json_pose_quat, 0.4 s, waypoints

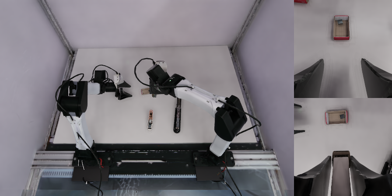R 330 -21 162, 62 20 -76, 13 -98 -15, 26. L 392 135 50, 15 -95 -26, -99 -16 0, 60. Camera -167 -6 957, 49 3 -87, 0 -100 -3
{"right": {"position": [0.330, -0.021, 0.162], "rotation": [0.093, -0.936, -0.037, -0.337], "gripper": 0.026}, "left": {"position": [0.392, 0.135, 0.050], "rotation": [0.395, 0.603, -0.515, 0.464], "gripper": 0.060}}

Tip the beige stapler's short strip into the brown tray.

{"right": {"position": [0.280, -0.046, 0.138], "rotation": [0.050, -0.993, 0.003, -0.110], "gripper": 0.000}, "left": {"position": [0.393, 0.135, 0.050], "gripper": 0.059}}
